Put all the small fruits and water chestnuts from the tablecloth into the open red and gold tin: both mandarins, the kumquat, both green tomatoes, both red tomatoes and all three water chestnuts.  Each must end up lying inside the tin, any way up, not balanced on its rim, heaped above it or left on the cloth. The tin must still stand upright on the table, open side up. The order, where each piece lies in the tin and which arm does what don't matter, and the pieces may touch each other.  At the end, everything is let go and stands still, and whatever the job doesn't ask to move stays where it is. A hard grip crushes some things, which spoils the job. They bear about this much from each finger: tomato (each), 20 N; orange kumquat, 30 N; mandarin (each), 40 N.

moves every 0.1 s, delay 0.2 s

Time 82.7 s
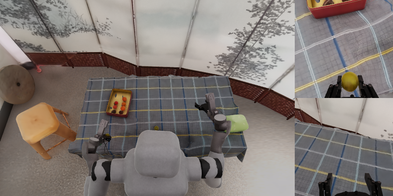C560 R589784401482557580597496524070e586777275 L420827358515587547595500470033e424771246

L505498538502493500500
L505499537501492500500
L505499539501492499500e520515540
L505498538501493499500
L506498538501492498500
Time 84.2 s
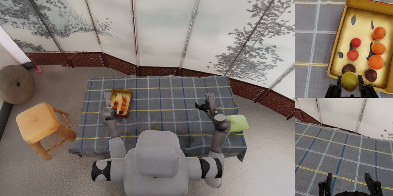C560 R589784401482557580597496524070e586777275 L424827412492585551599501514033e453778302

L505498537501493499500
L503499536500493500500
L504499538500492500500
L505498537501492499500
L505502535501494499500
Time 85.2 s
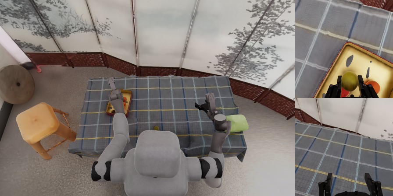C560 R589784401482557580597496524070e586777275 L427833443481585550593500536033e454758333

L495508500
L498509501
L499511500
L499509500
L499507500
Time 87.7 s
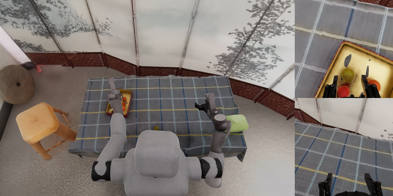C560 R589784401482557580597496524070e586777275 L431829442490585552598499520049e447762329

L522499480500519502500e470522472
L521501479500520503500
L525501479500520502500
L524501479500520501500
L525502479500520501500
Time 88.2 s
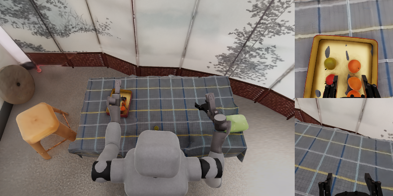C560 R589784401482557580597496524070e586777275 L442828433506585552599500489049e438771318

L523502479500520502500
L525501479500520501500
L525501479500520501500
L525501479499520501500
L525501479499520501500
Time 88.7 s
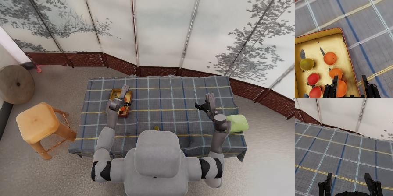C560 R589784401482557580597496524070e586777275 L456828421525585546587500451049e423771312

L524500481500520501500
L525500481501520501500
L525500480500519501500
L525500480500520501500
L524499481500520501500
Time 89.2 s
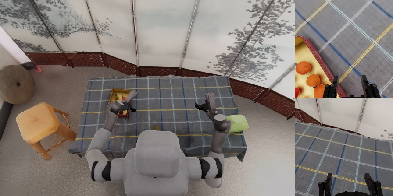C560 R589784401482557580597496524070e586777275 L469829410539586534565500424049e414767312

L524500480500520501500
L525500481500520501500
L525500481500520501500
L524499481500519501500
L524500480500519501505
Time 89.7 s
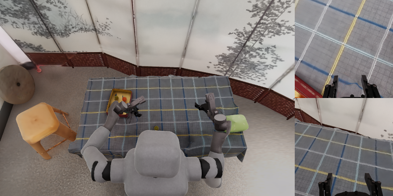C560 R589784401482557580597496524070e586777275 L482828399548586518534501406049e411763316

L524501480500520500505
L525501481500520500500
L526500481500519501500
L527499480500520500500
L527499480500520500500
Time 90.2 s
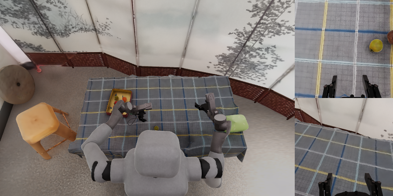C560 R589784401482557580597496524070e586777275 L494828388550586500499501400053e414760321

L526500481500519501500
L527500480500520500500e511488520
L516500488500512500500e504487516
L511503492500510501500
L514504489500512501500
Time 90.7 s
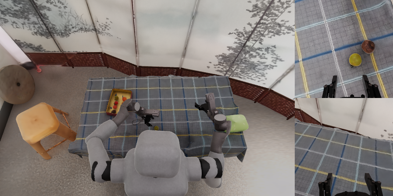C560 R589784401482557580597496524070e586777275 L504828380549586486471501404053e418758328

L517504488500512501500
L510501493500507500500e505490511
L507503495e501490509
L503507497
L504507495
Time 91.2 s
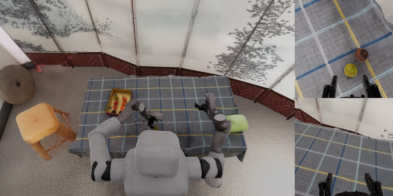C560 R589784401482557580597496524070e586777275 L510830376546586480458501409053e422755332

L506505495
L507505494
L507505494e502494506
L506506495e502493507
L502504498
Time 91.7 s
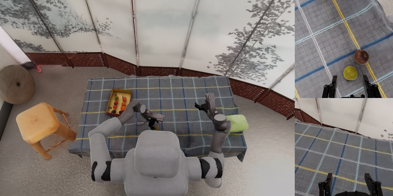C560 R589784401482557580597496524070e586777275 L512833373547586479459500409053e422754333

L501502499
L502500499
L502500499
L502500499
L502499499
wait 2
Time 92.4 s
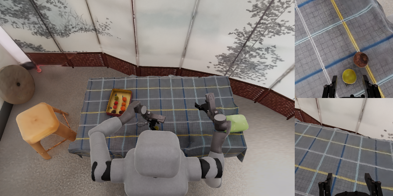C560 R589784401482557580597496524070e586777275 L512834373545587479458500409053e423753334

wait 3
L501509499
L502517499
L500524498
L499525499
L499520499499501501494
L499513499500501501494
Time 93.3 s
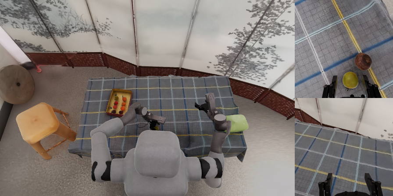C560 R589784401482557580597496524070e586777275 L513841373546586479458501409053e426755333

L499506499500500500488
L499503499500500500488
L499502500500500500488
L499501500500500500488
L499501500500500500488
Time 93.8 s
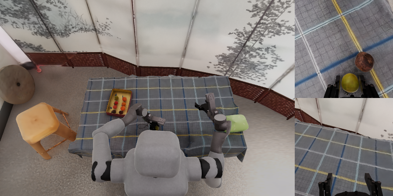C560 R589784401482557580597496524070e586777275 L513844373545587479457500410035e428756333

L500501500500500500488e499496503
L500500500500500500488e498495504
L498498500500500501494
L499486500500500500494
L499475501500500500494
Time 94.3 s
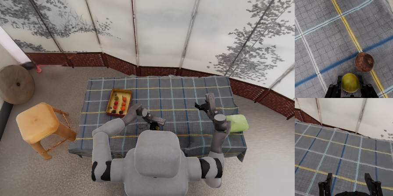C560 R589784401482557580597496524070e586777275 L513844372545587479457500410033e427754334

L494461508500499499504
L488453512
L490469511
L498488505
hold
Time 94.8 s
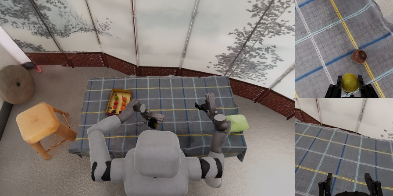C560 R589784401482557580597496524070e586777275 L510828375545587479458500409033e421750335

hold
hold
L490498509501492499500
L479496520502484498500
L473497524501480498500
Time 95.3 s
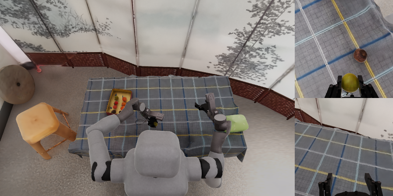C560 R589784401482557580597496524070e586777275 L508828378548586483464501407033e417749334

L474498524501480497500
L475498523502481497500
L474499523502481498500
L475500523501481497500
L475500523501481497500
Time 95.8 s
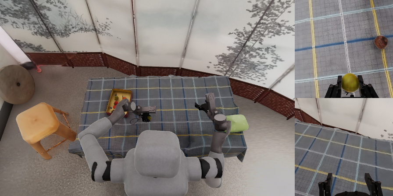C560 R589784401482557580597496524070e586777275 L496827390553585502496505400033e409750328

L474500523501480498500
L475500523502480497500
L475500523502481497500
L474501523501481497500
L475500524501480497500
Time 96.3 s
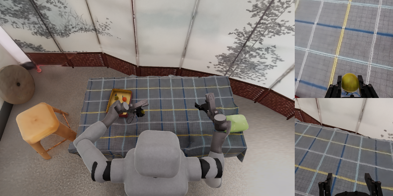C560 R589784401482557580597496524070e586777275 L482827404552581526535508406033e404754321

L474501524501480498500
L474501523501481498500
L475500523502481497500
L476500523502480497500e510515490
L476501523501480497500e513516492
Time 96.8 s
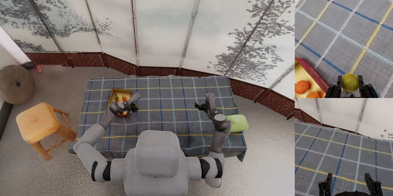C560 R589784401482557580597496524070e586777275 L468826417542578546565509425033e405758316

L478501523501481496500
L477501524502481496500
L476501523502480497500
L476501523501480497500
L478500523501481496500
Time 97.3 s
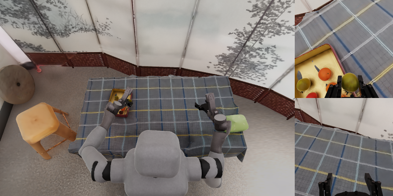C560 R589784401482557580597496524070e586777275 L455826430526575561588508453033e412764315

L477500524501481496500
L477500524501480496500
L477499525502480497500
L478499525502481497500
L478499524502481496500
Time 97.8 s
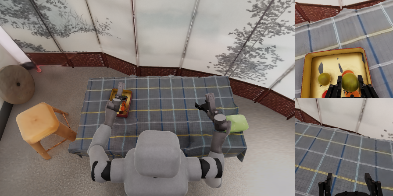C560 R589784401482557580597496524070e586777275 L443827441508573568598504483033e421766318

L478502524502483496500
L478506524501484497500
L484515518500491499500
L493518512
L494520506
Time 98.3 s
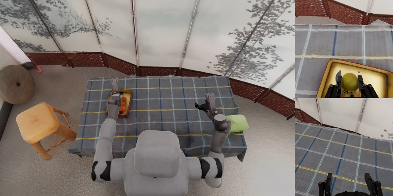C560 R589784401482557580597496524070e586777275 L432829453492570571599500511033e431763327

L497516503
L500512501
L502511500
L502509501
L502507501
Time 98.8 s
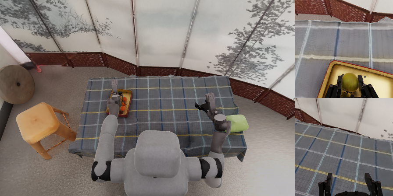C560 R589784401482557580597496524070e586777275 L430838454492571570599500511033e436757334

L502505501
L502506501
L502506501
L501502501500500500517
L500500501500500500517
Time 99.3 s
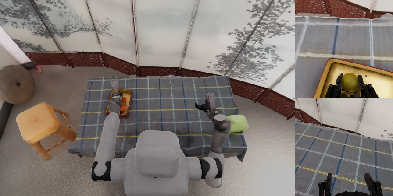C560 R589784401482557580597496524070e586777275 L430842454492571570599500511035e440752339

L501500502500500500512
L501500502
L501500502
hold
hold
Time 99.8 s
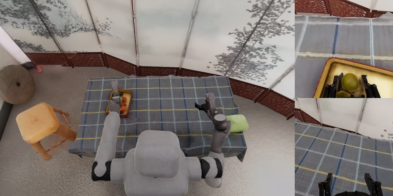C560 R589784401482557580597496524070e586777275 L430842454492571570599500511049e442748341

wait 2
L500487500
L500474500
L506461495501503501500e457559447
L511459486502507501500e445579429
L522469468500510501500e441593416
L533468458500513501500e439599406
L540463454504515502500e435607397
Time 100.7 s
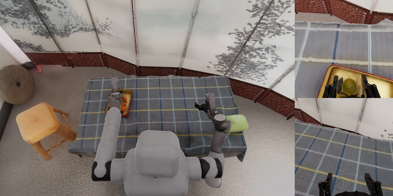C560 R589784401482557580597496524070e586777275 L431836455493575565599501511049e445741345

L549467441504517501500e432614387
L549469440503517501500e432615387
L540465448509516503500e430616386
L534469447511513501500e426619385
L534471445511513501500e426619385
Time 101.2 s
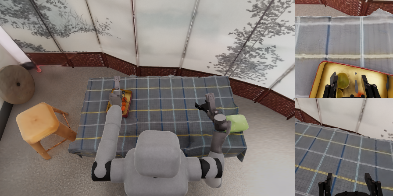C560 R589784401482557580597496524070e586777275 L435835455495579560600501506049e446740346

L534471445511513501500e426619385
L535471445511513501500e426619385
L535471445511513501500e426619385
L535470445511513501500e426619385
L535471445511513501500e426619385
L535471445511513501500e426619385
L535470445511513501500e426619385
L535471445511513501500e426619385
L535470445511513501500e426619385
L500500500500500500500
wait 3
L501498502e499501500
L505493505500502500500e495503499
L509485510500504499500e491504498
L513478513500504499500e485508496
L514472514501505500500e481511494
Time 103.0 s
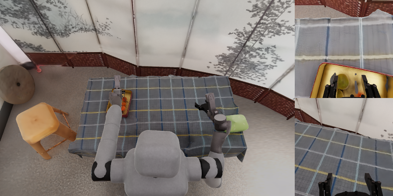C560 R589784401482557580597496524070e586777275 L437833456497580559600501503049e446738346

L516471510500506500500e476516491
L518472507500505499500e466529484
L519475503500504496500e460542478
L517478502501503495500e462548476
L514482502502501495500e466551475
